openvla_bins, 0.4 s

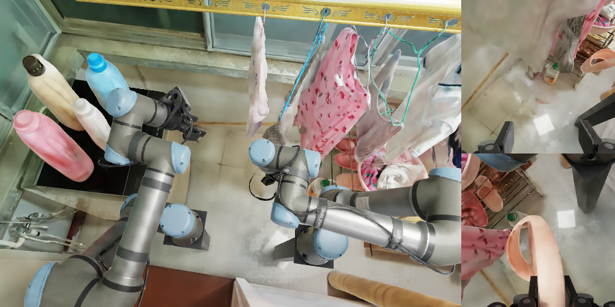R 187 81 1071, 34 30 89, -67 75 0, 25. L -108 -92 969, 59 13 80, 45 77 -45, 63. Camera 2103, 0 -37 -93

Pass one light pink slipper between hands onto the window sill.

131 107 62 104 66 77 1 213 170 136 145 186 171 185
